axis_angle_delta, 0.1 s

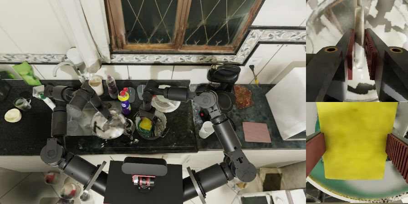R 356 20 252, 0 1 -100, -31 -95 -1, 69. L 297 251 415, 6 -6 -100, -66 -75 0, 12. Camera -131 -18 1432, 48 1 -88, 5 -100 2

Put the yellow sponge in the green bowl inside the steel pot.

right position: -0.6 -0.6 -3.8; rotation: -0.96 0.29 0.06 0.4; gripper: 6.4
left position: 0.0 0.0 0.0; rotation: -0.71 -0.55 -0.44 0.1; gripper: 0.0
